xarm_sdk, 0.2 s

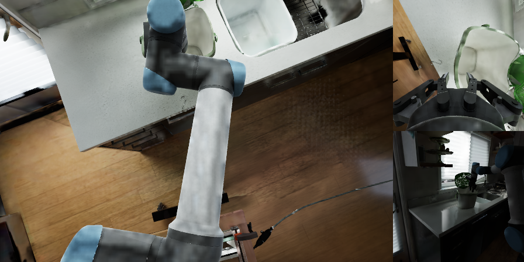R 705 -154 248, 17 -4 -98, 96 -22 17, 47. Camera 360 -129 919, 12 -3 -99, -25 -97 0
arm.set_servo_cartesian([704.6, -154.5, 248.3, 170.0, 0.3, 76.9])
arm.set_gripper_position(466)

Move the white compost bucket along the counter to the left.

arm.set_servo_cartesian([709.7, -155.1, 229.5, 170.1, 0.2, 76.9])
arm.set_gripper_position(465)
